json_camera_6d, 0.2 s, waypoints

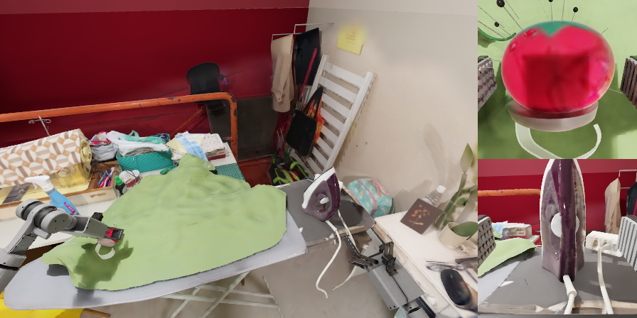R 372 234 714, -34 -70 62, 94 -20 29, 81. L -444 268 785, 5 48 87, 100 5 -9, 81. Base. Camera 724, -1 -82 -58
{"right": {"position": [0.372, 0.234, 0.714], "rotation": [0.079, -0.681, -0.728, 0.937, -0.199, 0.288], "gripper": 0.081}, "left": {"position": [-0.444, 0.268, 0.785], "rotation": [0.083, -0.874, 0.478, 0.995, 0.048, -0.085], "gripper": 0.081}, "base": [0.000, 0.000, 0.000]}

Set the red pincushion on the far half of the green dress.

{"right": {"position": [0.372, 0.234, 0.714], "rotation": [0.080, -0.681, -0.727, 0.937, -0.197, 0.288], "gripper": 0.081}, "left": {"position": [-0.445, 0.272, 0.790], "rotation": [0.082, -0.873, 0.481, 0.995, 0.047, -0.084], "gripper": 0.077}, "base": [0.000, 0.000, 0.000]}
